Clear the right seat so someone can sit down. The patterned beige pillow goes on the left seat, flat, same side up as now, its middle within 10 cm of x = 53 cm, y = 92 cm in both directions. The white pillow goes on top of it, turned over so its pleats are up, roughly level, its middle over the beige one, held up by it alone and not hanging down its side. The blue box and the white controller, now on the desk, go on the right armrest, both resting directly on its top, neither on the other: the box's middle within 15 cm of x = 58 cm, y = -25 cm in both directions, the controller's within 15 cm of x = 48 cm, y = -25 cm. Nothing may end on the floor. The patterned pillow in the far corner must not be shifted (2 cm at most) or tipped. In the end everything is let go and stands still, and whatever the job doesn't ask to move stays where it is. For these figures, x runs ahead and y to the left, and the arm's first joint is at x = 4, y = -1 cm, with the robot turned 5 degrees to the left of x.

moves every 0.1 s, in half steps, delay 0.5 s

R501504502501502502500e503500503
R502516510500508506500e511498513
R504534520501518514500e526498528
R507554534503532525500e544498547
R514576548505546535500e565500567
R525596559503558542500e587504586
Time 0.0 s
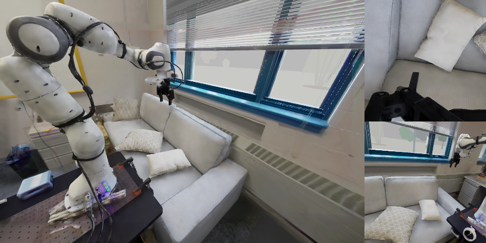C527 R474569451504600506426499568087e393493356

R532614571500570549500e608514602
R538630580497580557500e627526611
R544648586495590564500e645542618
R550664586491600570500e656560619
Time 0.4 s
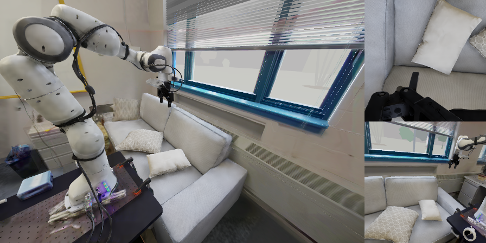C527 R473575452497600506433493574087e396493359

R556678583486606574500e665582616
R557692581480612581500e671604609
R559704576475616585500e673626598
R560716567472618588500e671646586
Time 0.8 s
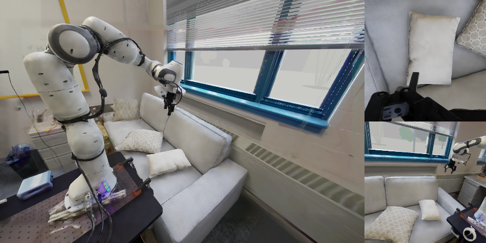C527 R474589459478597511459481589087e406493369

R562726555469620591500e664666569
R561734541465620593500e653682552
R558740527462618596500e640694535
R550742513462616596500e623704519
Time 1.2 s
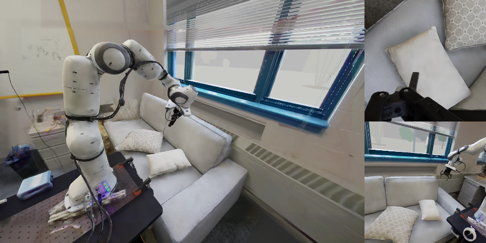C527 R480619469451583527525484596087e430504386

R542740499465612597500e607708504
R534736487466608595500e587706492
R523728476469602591500e567702480
R516716468471594586500e549692472
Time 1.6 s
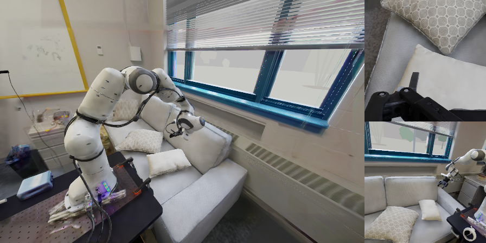C527 R486653473441564549575521563087e452525396

R507698463474586581500e533676468
R501678463477578573500e519660467
R497654465482568563500e509638469
R497626471486556553500e502614471
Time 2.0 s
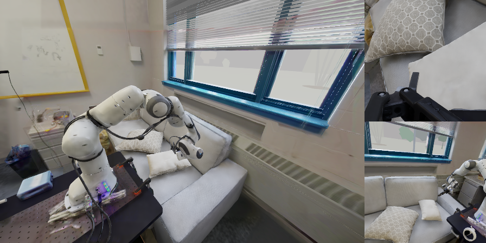C527 R489689470449548571575566509087e467552397

R500596478490544540500e497590475
R507564491494532528500e497562482
R513534501496520517500e498536488
R516514509499512509500
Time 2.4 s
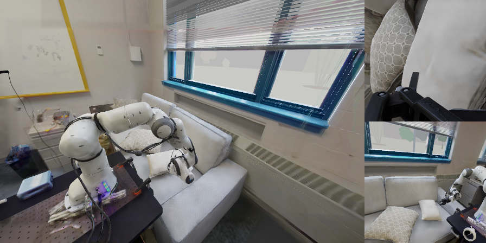C527 R487718461464542583539588473087e472576393

R520502512500508504500
R517500511499506503500
R514502508499506503500
R511502506
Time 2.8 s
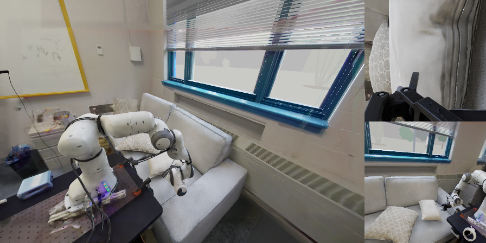C527 R484733456473541587515591462087e473589390

R508502505
R505502502
R504502500
hold
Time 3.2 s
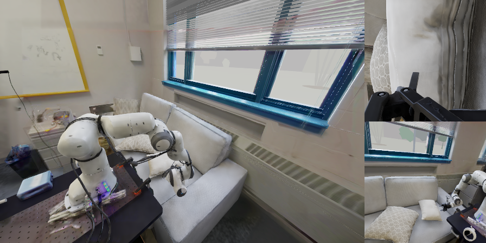C527 R485734456475541588512591461087e472590390

hold
hold
hold
hold
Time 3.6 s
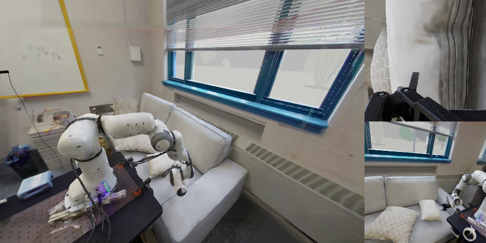C527 R486734457476541588511591460087e472590390

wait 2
R495506510503500501500
R492512523504500500500
R489516532507500502500
R489520537507498502500
R489520539510498503500
R488518541510498503500
R486512542510498503500
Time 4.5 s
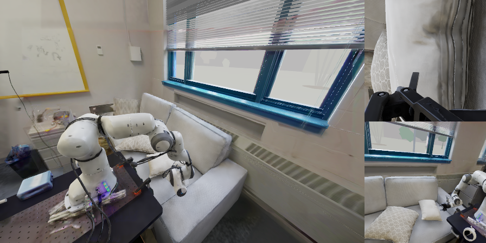C527 R486734457476541588510591461087e473591389

R485506544510498503500
R483498545510496503500
R484492547510496503500
R483488545512496504500
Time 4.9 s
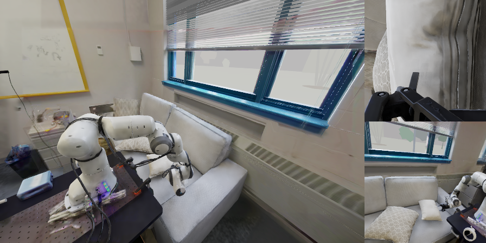C527 R485736462477537590509593464087e471595390

R481484546515496505500
R483476539515496505500e486510520
R486468529515498505500e492502518
R487460522515496505500
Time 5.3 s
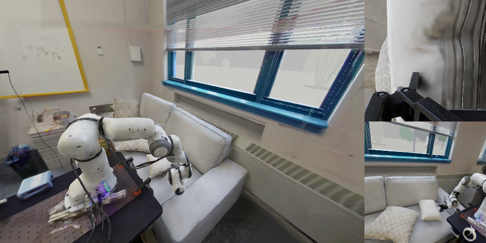C527 R483738468477534591509594467087e470600390

R489454515515496505500
R489448511514494503500
R490442508514496503500
R491450504511496502500
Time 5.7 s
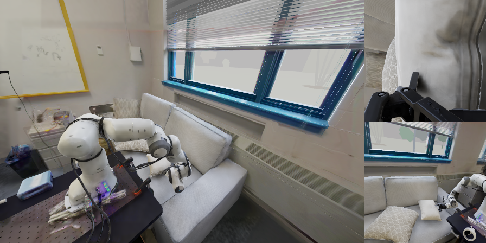C527 R482736474477529593507596472087e468601392

R491458499510496503500
R490464497507496502500
R490466495507496502500
R490468495507496502500
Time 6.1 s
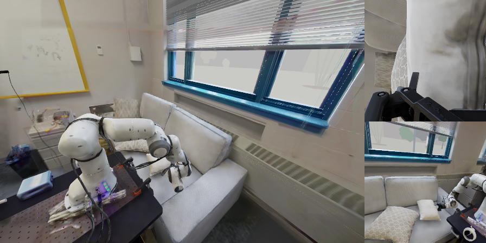C527 R481732477476524594505597476087e468601392

R490468495507496502500
R492472495
R492482497
R494490496
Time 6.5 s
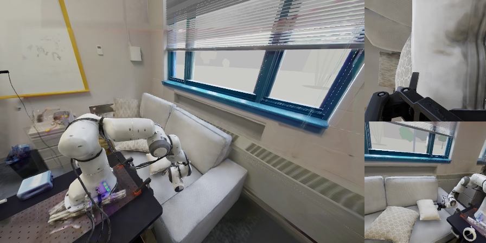C527 R482730478476522595505598479087e468601392

R497498497
R497504497
R497506499
R497506499
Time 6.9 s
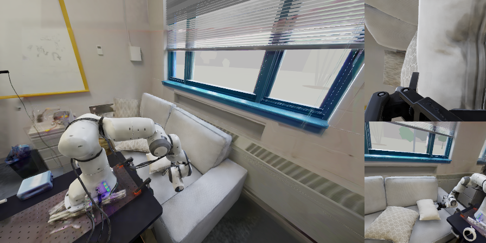C527 R481727478475519595504598482087e469599392

R500506500
R501504502
R501504502
R501504502
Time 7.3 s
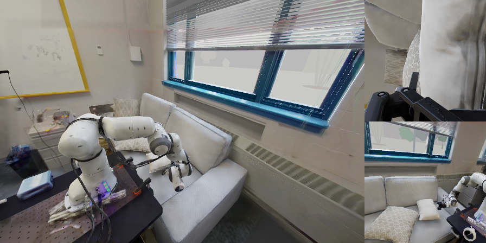C527 R481725477474518595504598482087e469598392

R501504502
R501504502
R500506506500500500460
R498508511500500500460
R497510514500500500460
R498512516500500500460
R500512522500500500460
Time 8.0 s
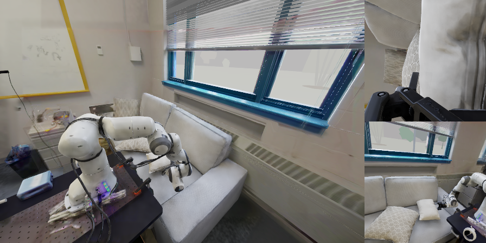C527 R480726477474519595505598482087e469598392

R502512527500502500460
R502512532500502500460
R499514537502502499460
R499494530497500499469
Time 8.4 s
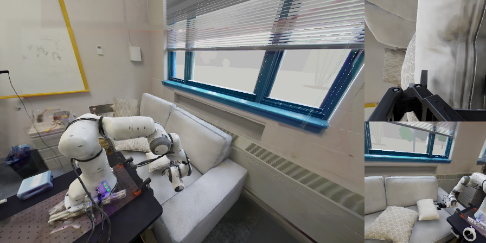C527 R480726477474519595505598482067e469598393

R503474525492500497478e500454528
R505454517488500496484e506422532
R506434510483500494485
R506420504481500495485
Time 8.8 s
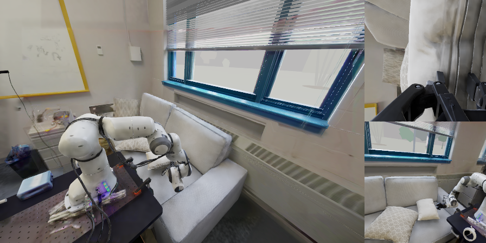C527 R480727476474520595505598481027e469598393

R507412497479500495486
R506408489481502495490
R504408481481502495490
R500428483486502497490
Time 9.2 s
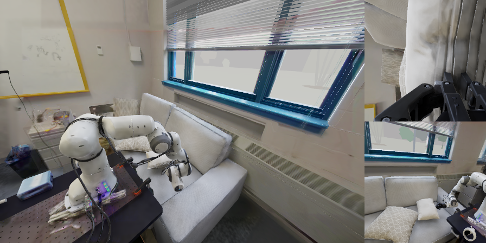C527 R480726477474522594505598479015e469595395

R496450484489502500490
R494470490494502500490
R491486493
R492492497
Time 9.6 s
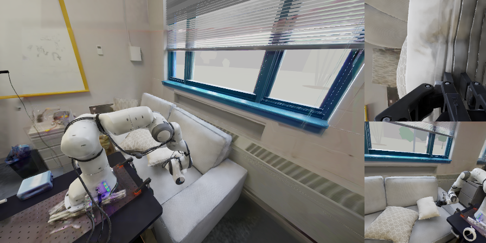C527 R481717477474531592509595471014e470581398

R495492498
R499490503
R501490504
R502490506
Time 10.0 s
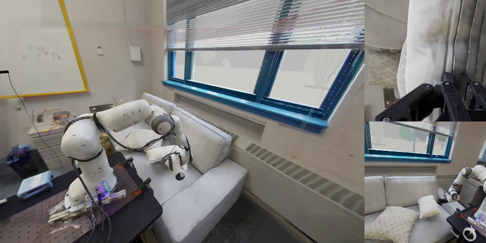C527 R482710475475534591509594467014e470571399

R501494504
hold
hold
hold
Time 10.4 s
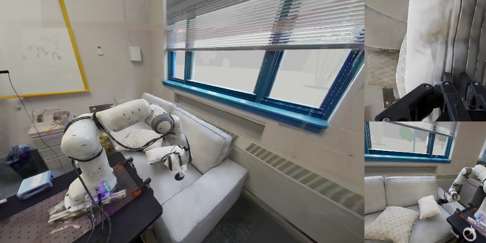C527 R481710474475536590509593465015e470570399

hold
R504502499
hold
hold
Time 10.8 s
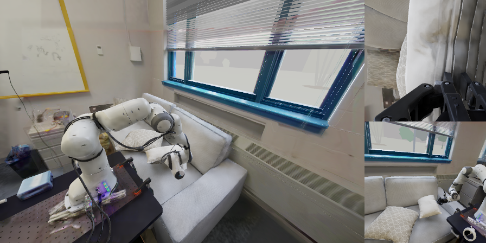C527 R481709475475536590510593465015e470569399

hold
R499504503
R497504503
R499504503
R498504501
R500504500
hold
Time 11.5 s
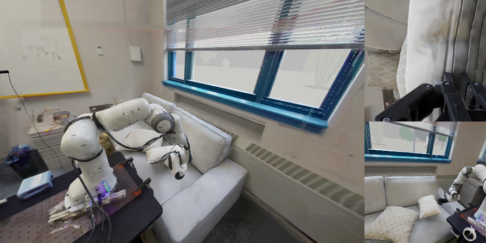C527 R481709475476536590509593465014e470569398

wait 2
R503472501490486495490
R500444500480472493490
R498418501472460489490
R496398500466454490490
R490390497463452487490
R484392491463452487490
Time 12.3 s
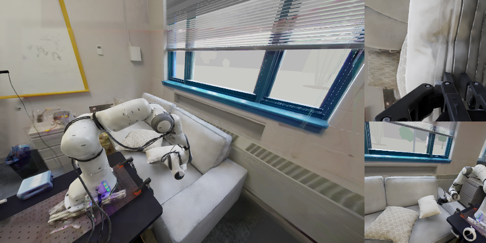C527 R481709475476536590509593465014e470568399

R482400486464452484490
R482408481467452483490
R483416479469454482490
R486420480471454481490
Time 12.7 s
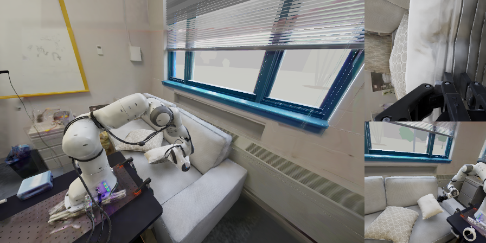C527 R483701476463545581521589460014e467560402

R486424482474454482490
R488424485476454482490
R487424490480452482490
R490424491480452482490
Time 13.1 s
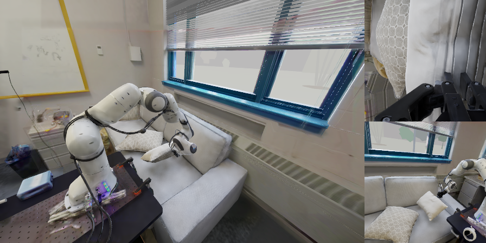C527 R482688477449559563540581456014e459546407

R492426495483452483490
R494430496485452482490
R494434496486450482490
R496436495488450481490
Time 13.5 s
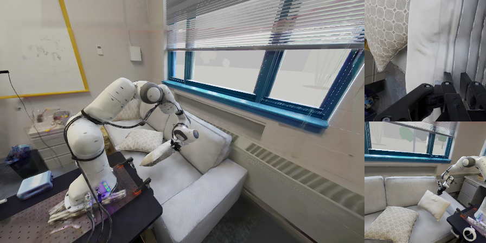C527 R481680476444570545557571459015e452539410

R497438497490448480490
R497440497493448481490
R495442498495446481490
R497442497495446483490
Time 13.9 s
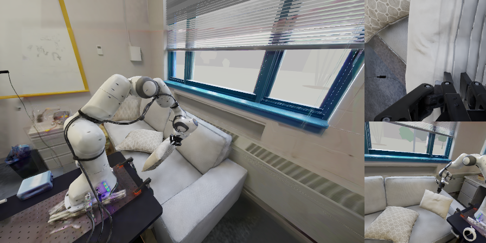C527 R479672476444579523575561473015e445534413

R497444497497446482490
R497446497497446482490
R497448497500446483490
R497450497502444482490
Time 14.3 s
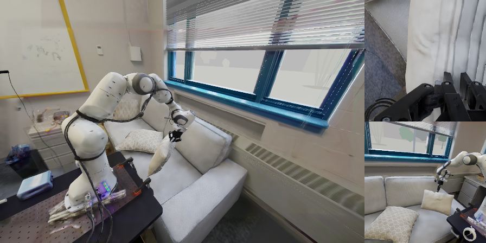C527 R479667476448585509585552489015e441531415

R499452496504444481490
R499456496505444481490
R499458496507446480490
R499460496508446482490
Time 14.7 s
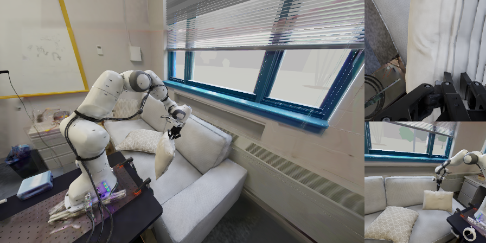C527 R478661477458590494589543515015e435528416

R496460495510446481490
R496462495511444483490
R496462495512444482490
R494462496513444484490
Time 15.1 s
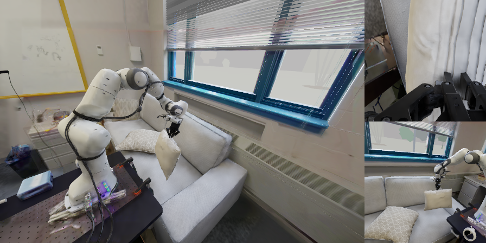C527 R478658478467593486584536540015e431525416

R492462497514444486490
R490462497516444485490
R490462497516444487490
R489462498517444489490
